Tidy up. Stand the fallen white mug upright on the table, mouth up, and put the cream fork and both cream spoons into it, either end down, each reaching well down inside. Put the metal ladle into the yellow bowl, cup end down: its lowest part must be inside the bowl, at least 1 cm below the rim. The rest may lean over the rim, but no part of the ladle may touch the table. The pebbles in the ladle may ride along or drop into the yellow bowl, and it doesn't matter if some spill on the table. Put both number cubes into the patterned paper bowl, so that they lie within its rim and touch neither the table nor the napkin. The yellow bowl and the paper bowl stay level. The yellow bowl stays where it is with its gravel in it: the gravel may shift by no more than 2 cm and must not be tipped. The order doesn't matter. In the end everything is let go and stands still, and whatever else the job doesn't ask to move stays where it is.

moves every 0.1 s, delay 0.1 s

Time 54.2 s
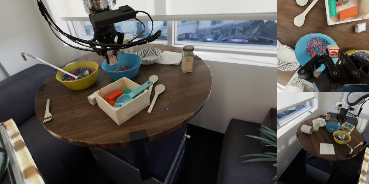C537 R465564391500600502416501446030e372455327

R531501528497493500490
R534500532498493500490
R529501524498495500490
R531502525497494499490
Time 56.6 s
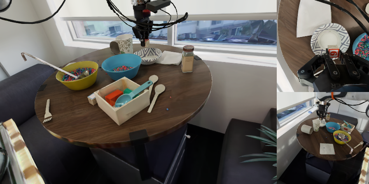C537 R498568437500600499441499419030e399492370

R515508503
R513507500
R512505499
R511503497
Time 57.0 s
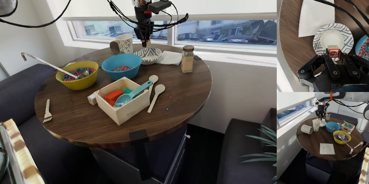C537 R500570439501600499443500418030e401495370

R510502496
R509501496
R508502496
R507502496
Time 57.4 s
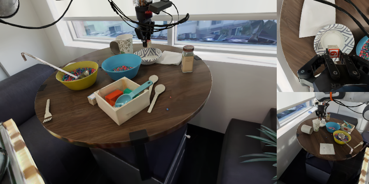C537 R501570439501600499443500418030e402496370

R505502497
R503501499
hold
R499499502
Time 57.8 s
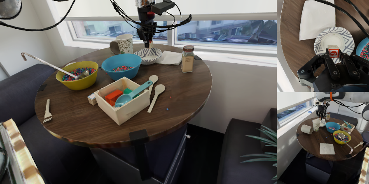C537 R503570438500600500442500419030e404497370

R498499501
hold
hold
hold
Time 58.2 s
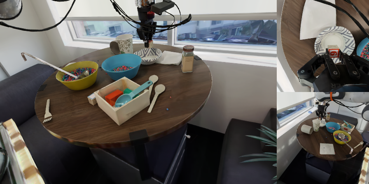C537 R503570438500600500442500419030e404497370

R500511491
R500520485
R501521484
R501523486
R500521490
R499519493
